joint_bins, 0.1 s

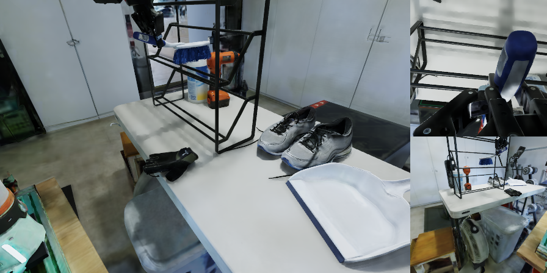R joints -1 -20 3 -122 1 120 2, 532 22 342, 32 0 -95, 1 100 0, 24. Camera 144 -593 440, 58 62 -53, 72 -70 -2

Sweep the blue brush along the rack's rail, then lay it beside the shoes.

127 127 124 127 128 128 123 0
